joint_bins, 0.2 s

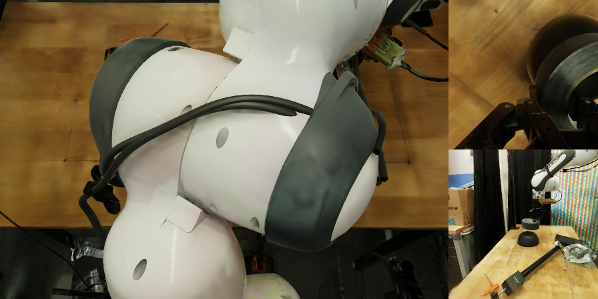R joints 19 14 -48 -115 17 126 1, 542 -251 140, 6 1 -100, 61 79 5, 29. Camera 3 -22 817, 41 3 -91, 7 -100 0

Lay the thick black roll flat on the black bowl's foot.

128 128 128 129 128 127 128 1
